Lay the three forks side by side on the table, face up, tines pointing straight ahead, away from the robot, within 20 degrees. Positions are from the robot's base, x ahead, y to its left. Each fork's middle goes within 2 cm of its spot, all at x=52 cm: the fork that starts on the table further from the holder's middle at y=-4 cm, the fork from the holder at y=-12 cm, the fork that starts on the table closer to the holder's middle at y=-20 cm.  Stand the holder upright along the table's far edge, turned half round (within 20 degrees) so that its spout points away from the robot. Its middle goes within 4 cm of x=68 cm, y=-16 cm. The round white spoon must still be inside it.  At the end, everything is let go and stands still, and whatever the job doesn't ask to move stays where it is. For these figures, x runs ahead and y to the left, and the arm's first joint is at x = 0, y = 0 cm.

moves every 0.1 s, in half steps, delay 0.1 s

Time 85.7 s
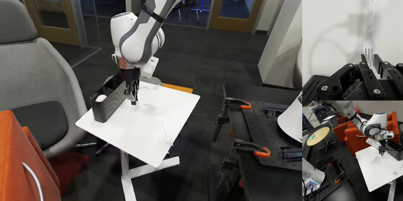C538 R483626404510599497479500402021e555477375

R482522504502494504490
R484520504502494502490
R486520504500494502490
R486522504500494502490
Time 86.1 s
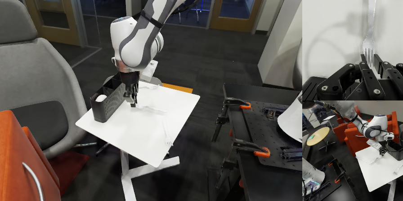C538 R483629404510599498479500402021e553480375

R486522502500494502490
R486518502502494502490
R486512502502494504490
R486508502502494504490
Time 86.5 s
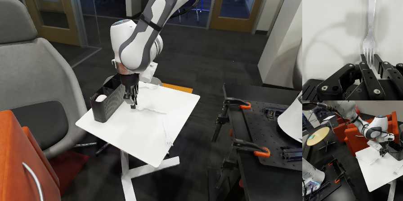C538 R483631404510599497479500402021e553481376

R488504500502494502490
R488504500502494502490
R488502500500494502490
R490504500
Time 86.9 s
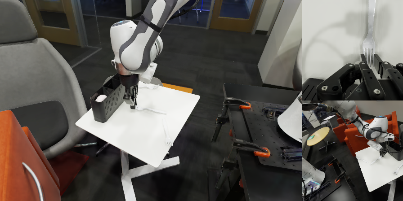C538 R482631404509600498481500402021e552482376

R494504502
R496504504
R498502502
hold
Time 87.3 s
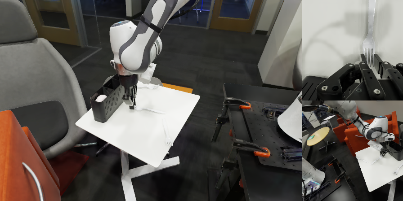C538 R481632405509600498481500402021e552483377

hold
hold
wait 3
R502498500500500500515
R502498500500500500515
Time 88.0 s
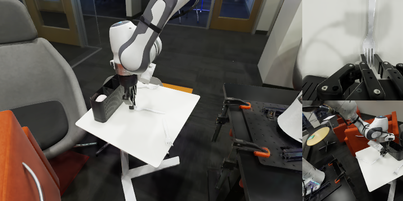C538 R481632405509600498482499402025e552483377

R504478500500500500515
R506460498500500500508
R524438480502492502524
R547420461502482504524
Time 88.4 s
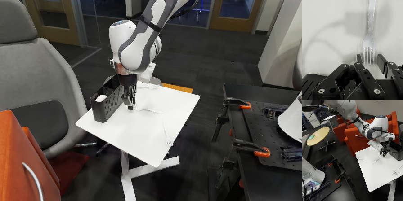C538 R480630405508600498483500402039e554480376

R573430439502474506521
R589446423500470508511
R591464425500472506500
R593474425500470506500
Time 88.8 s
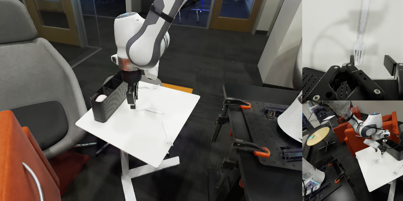C538 R486623396504600499497499400060e558472374

R593476427500470508500
R583476437500472508500
R565476457500446506500
R546476479500420502500
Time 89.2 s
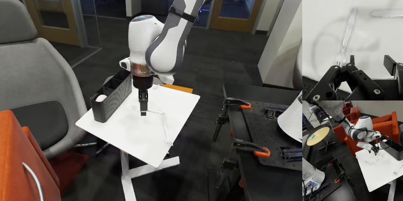C538 R496623386500600500521500402060e562467373

R530478494500400502500
R522480502500390502500
R522484502500386500500
R522488498500384498500
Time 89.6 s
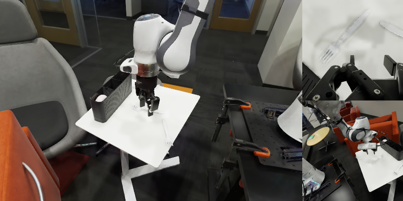C538 R497621387499600500570501429060e566465377

R522490496500384496500
R520492494500382496500
R538500474500408496500
R557508455500432496500
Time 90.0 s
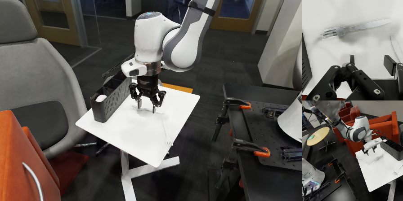C538 R498621386499600500597501476060e568465381

R567514445500456496500
R573514431500464498500
R575510429500468500500
R573506435502470500500
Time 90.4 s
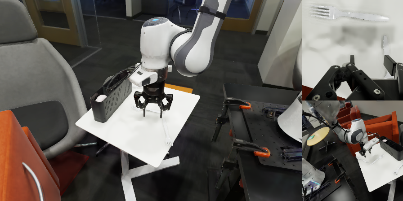C538 R505624377500600499600500494060e568465381

R567508449502474500500
R556510465504480500500
R548510475504486500500
R540510481504490500500
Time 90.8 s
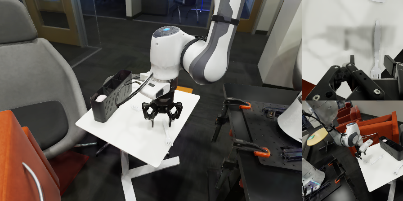C538 R512627370500600499600500507060e566465378

R534508482502494500500
R526510488
R520514492
R516518496
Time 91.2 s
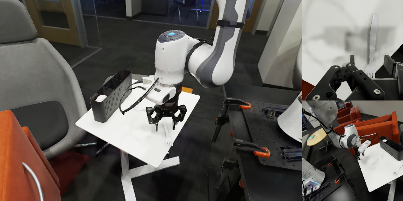C538 R515629368501600499599499512060e565465377

R514522496
R512522496
R508518496
R504512498
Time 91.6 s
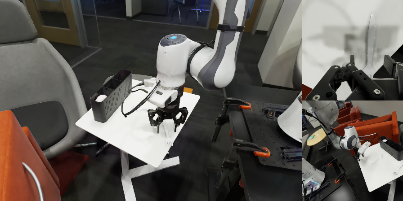C538 R516631368501600499599499512060e564467376

R502508500
R500506500
R502504500
R502504500
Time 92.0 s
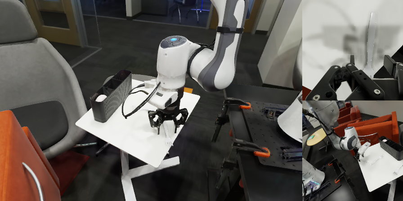C538 R516632368501600499599499511060e563467376

hold
hold
hold
hold
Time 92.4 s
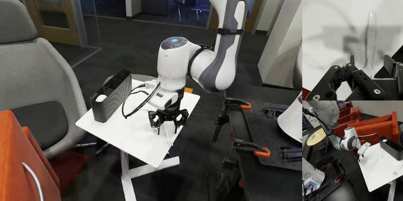C538 R517633367501600500600500510060e562468375

hold
R502498502500498500490
R504498500500498500490
R504498500500500500481
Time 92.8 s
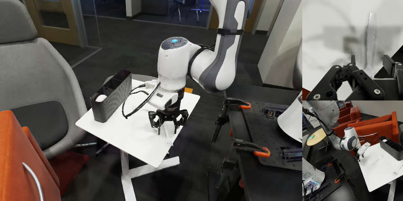C538 R517633368500600500599500510048e562468375

R506498500500500500489
R506498500500500500460
R506498498500500500462
R504498498500500500463
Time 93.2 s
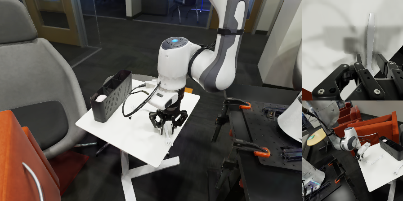C538 R517633368500600500599500510026e562468375

R506498498500500500474
R506498498500500500484
R506498498500500500492
R504498498500500500492
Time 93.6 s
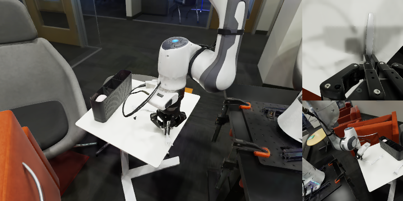C538 R517633368500600500599500510008e562468375

R504498498500500500492
R504498498
R504498498
R504498498
R504498500
R502472500
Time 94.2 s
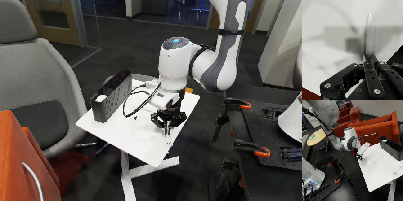C538 R517633367500600500599500510008e563467375

R502446502
R500428504
R500418508
R502436512
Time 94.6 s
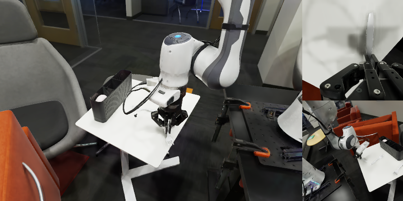C538 R517627366499600499600501509008e566464375

R504456510
R506476508
R504488504
R502492506
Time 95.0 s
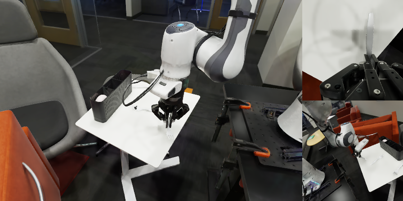C538 R518622367499600500600501509008e571459375

R498492506
R496492506
R496492506
R496496504
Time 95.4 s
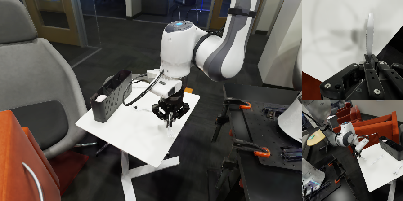C538 R518621367500600500600500510008e571459375

hold
hold
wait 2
R492502520500508500492
R485502540500514500492
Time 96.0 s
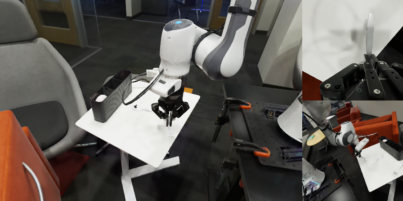C538 R517621368500600500600500510008e572459376

R477500566500522500492
R469502584500528500492
R471504572498524500492
R469508574498526500492
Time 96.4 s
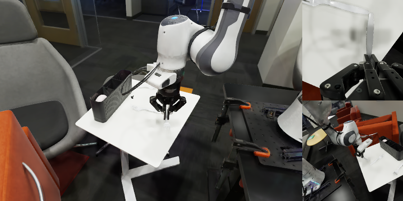C538 R515619379500600501600500497008e574459379

R467512574498528500492
R469514560498524500492
R476518536498550500492
R484518514496576500492
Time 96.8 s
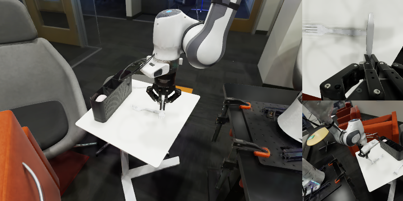C538 R512619389500600500597500477008e575460382

R488518500498598500492
R490516498500608500492
R488516500502612500492
R486512502502614502492
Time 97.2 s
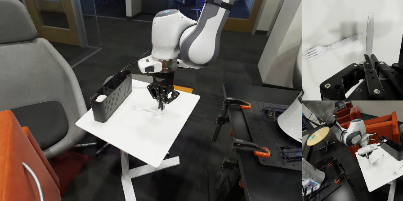C538 R512620389502600498577498436008e573460380

R488510504504616502492
R490508506504616502492
R482508536504592502492
R475506564504570502492
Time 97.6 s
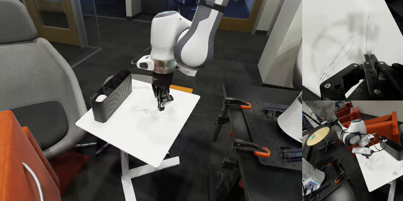C538 R511620389501600498529497404008e571460377

R467504590506552504492
R465508604504546502492
R465512606502542500492
R463518606502540498492
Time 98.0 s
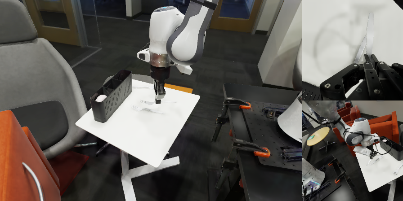C538 R507618401499600499509499400008e571461379

R471520576502530498492
R469528574502530498492
R469534574500530498492
R467534580500532498492
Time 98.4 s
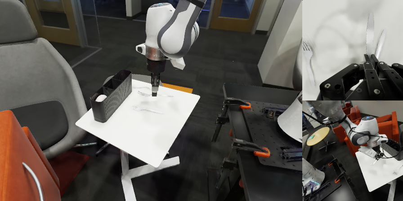C538 R504618411499600499496499400008e570464382

R471534574502528498492
R477544556502520498492
R484554534502514496492
R488556522502510496492
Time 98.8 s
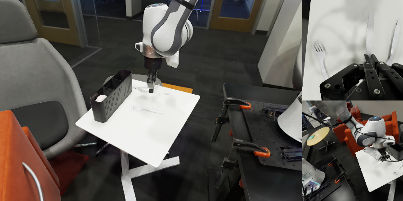C538 R501622419499600499486499401008e568469386

R490554518502508496492
R490548518502508498492
R490540520504506498492
R490538520504506500492
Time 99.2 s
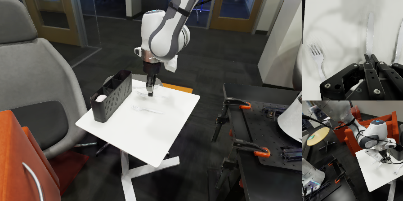C538 R501626419500600498485498401008e566472387

R490536518504506500492
R492538518504506500492
R492536518506506500492
R492532518506506500492
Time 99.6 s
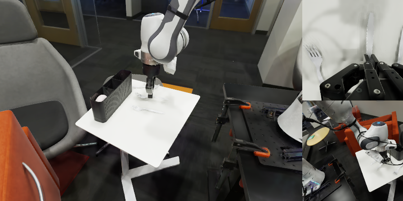C538 R501629419501600497485497401008e565474388

R492526518506506500492
R490522518506504502492
R490520518506504502492
R492520518506504502492
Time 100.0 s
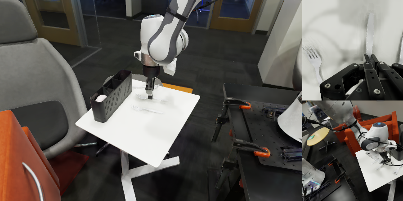C538 R500629420500600497484497401008e564475388

R494518516506504500492
R496514510
R496508504
hold
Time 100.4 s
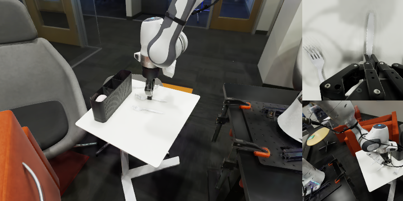C538 R499632421500600500482500402008e562477388

hold
R502496504
R504496502
R504496500
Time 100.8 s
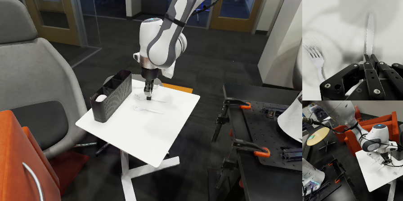C538 R499632422500600500483500402008e562477388

R504496498
R502496498
R502496498
R502496498
R502496498
R502496498
R502496498
R502496498
R504496498
R504496498
R504498498
R504498496
R504498494
